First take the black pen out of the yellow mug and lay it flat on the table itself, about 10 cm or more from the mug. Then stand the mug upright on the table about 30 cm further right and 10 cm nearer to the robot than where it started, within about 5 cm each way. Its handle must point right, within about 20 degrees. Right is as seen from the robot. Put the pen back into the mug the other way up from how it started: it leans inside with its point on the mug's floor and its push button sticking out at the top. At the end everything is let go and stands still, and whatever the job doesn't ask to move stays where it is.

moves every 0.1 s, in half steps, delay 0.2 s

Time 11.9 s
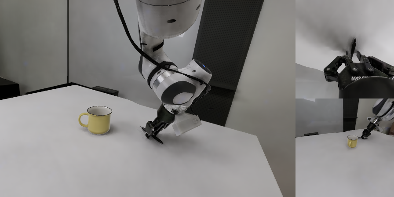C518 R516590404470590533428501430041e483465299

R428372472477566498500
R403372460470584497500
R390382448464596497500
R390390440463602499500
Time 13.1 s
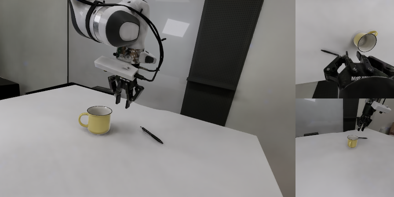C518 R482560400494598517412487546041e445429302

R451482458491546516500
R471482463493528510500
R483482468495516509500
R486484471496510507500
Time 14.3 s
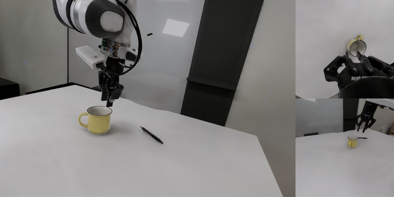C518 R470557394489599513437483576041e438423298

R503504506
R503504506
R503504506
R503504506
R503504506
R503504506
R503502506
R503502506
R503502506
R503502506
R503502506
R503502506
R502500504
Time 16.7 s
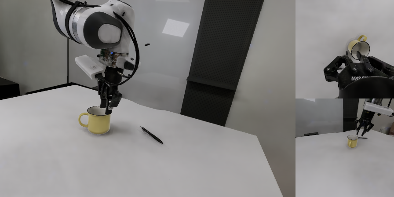C518 R470565394490599513436484575041e439427302

R498532514
R499516510
R500506508
R500500506
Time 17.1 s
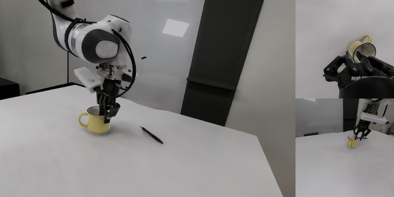C518 R469575395490599512436484575041e440433307

R499498504
R499498504
R497498503
hold
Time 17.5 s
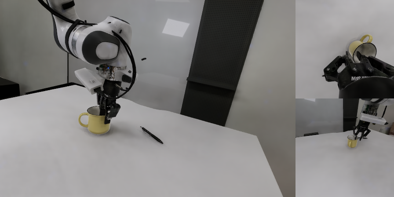C518 R469575396490599512436484575041e441433308

hold
hold
hold
hold
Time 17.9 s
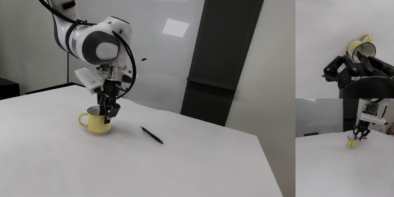C518 R469575396489599513437483576041e441433308

hold
R499500499500500500460
R501500499500500500460
R501500499499500499462
R501502499499500499472
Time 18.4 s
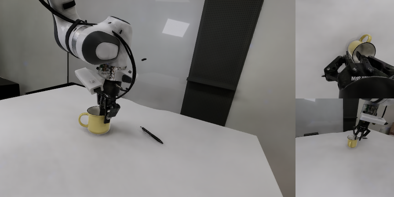C518 R469575396489599513437483576033e441433308

R500502497499500499481
R501500499499500499491
R500502497499500499493
R500502497499500499493
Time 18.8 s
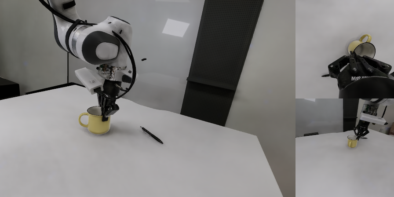C518 R469575396489599513437483576008e441433308

R503476497499498499493
R504452496499494499493
R523438483499468499493
R543428471497440500493
R562436459499416501493
R576450453499402501493
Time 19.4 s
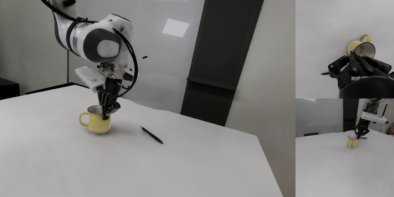C518 R469574396490599513434483573008e441433307

R578464450499396501493
R576474453497392503493
R572478457497390503493
R570480461500390503493
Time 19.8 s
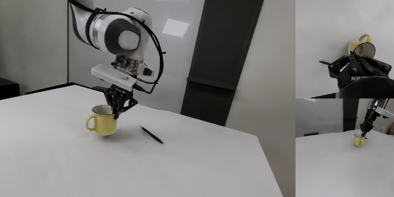C518 R481568388485599505406484531008e448430302

R573486464500390503493
R576488464499390501493
R578488463497390503493
R579488464497390503493
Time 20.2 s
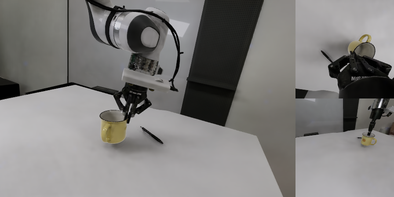C518 R492567381485599497404484476008e455431300

R579488464497390503493
R579488464499390501493
R580486462499390501493
R580486462499390501493
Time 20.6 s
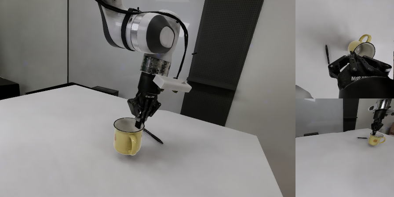C518 R503567374489599489432484429008e460433298

R578490463497398500493
R573498464497404500493
R554516476497430500493
R536532490499454501493
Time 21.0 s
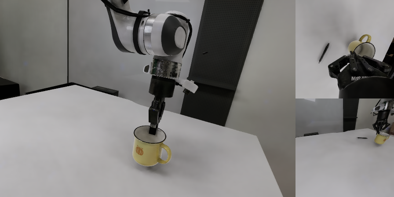C518 R515568367496599484478484404008e464434296

R521534503500476500493
R513530509501486499493
R513516512501492499493
R513504512503494497493
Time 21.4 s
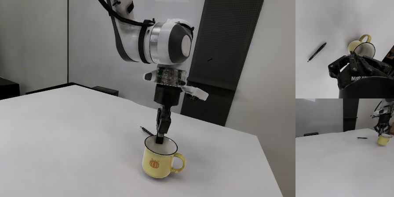C518 R519573364499598482501482402008e467437296

R515502511
R513506509
R513504509
R512504508
R512504508
R512504508
R512504508
R512504508
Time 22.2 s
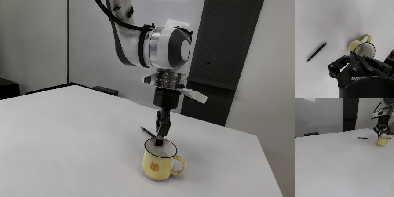C518 R519575364499598482502482402008e468438296

R510504507
R507504504
R504504504
R503504503
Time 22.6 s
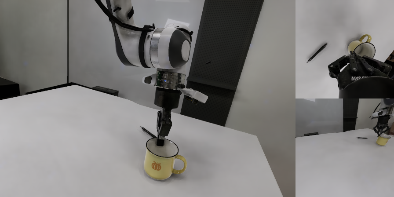C518 R520575365501598483503483402008e468438296

R501504501
R501504501
R500504500
R500504500500500500533
R500502500500500500533
R500500500500500500531
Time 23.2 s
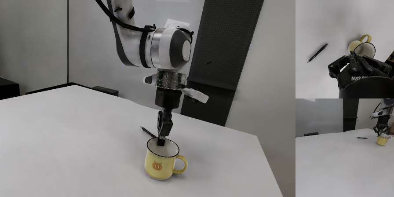C518 R521575365501599483504483402008e468439296

R497492497499502501522
R497464503499502501513
R496442507499502501505
R488402525499508499500
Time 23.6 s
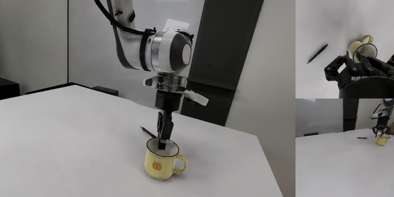C518 R521577366501599484504484401038e469440297

R479366538499516499500
R457380583502544491500
R436408620506570487500
R419458648506586481500
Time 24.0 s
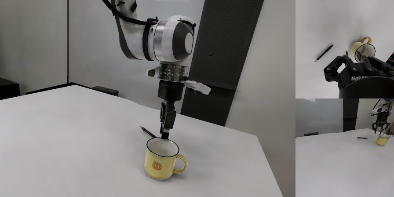C518 R523567372503599487500487401041e467438297

R414496660503592479500
R425532656500590479500
R439554650498586479500
R459556622496572483500
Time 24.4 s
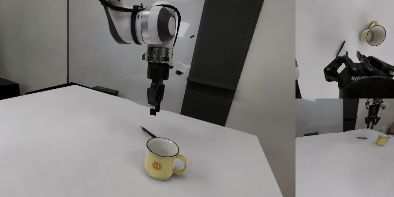C518 R513560394508599491462495408041e461441304

R473550600495560485500
R487526564495540490500
R495504538497526494500
R497486519499516499500
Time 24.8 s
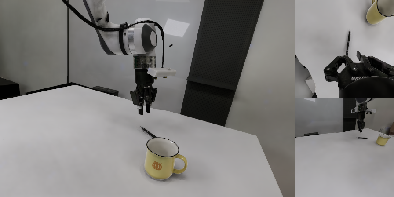C518 R506570411514598487435500424041e456456317

R493476507497512500500
R489474501496510502500
R483476498496508502500
R484482496496506502500
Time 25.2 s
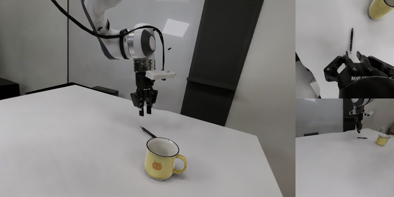C518 R507572415516598487430502428041e455463320

R487488496
R493494493
R498496493
R503498494
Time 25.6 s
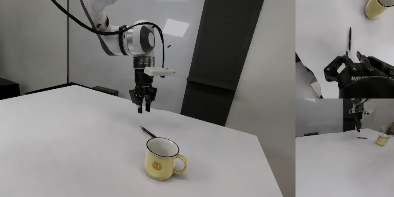C518 R506570415514598486428500430041e454463320

R503498494
R500498497
R497498497
R497498497
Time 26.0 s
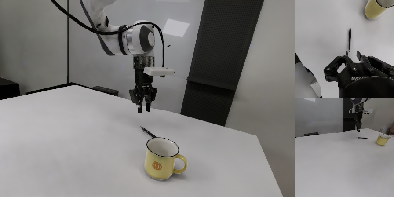C518 R506570415515598485428500431041e454463320

R497498497
R497498497
R497500497
R497500497
R497500497
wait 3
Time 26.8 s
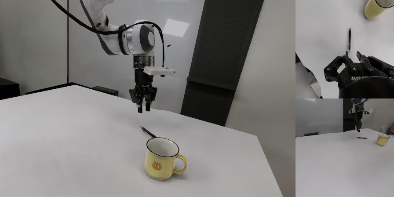C518 R506570415515598485428500431041e454463320

hold
hold
hold
hold
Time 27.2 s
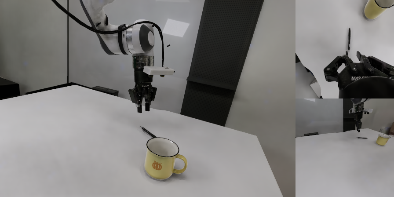C518 R505569414514598485428500430041e453462320

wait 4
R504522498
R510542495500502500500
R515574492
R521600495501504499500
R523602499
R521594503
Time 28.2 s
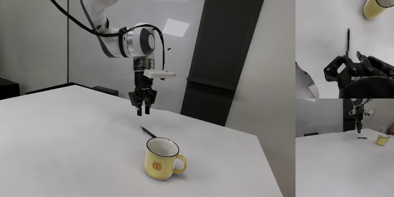C518 R505572413513598483428498431041e454463320

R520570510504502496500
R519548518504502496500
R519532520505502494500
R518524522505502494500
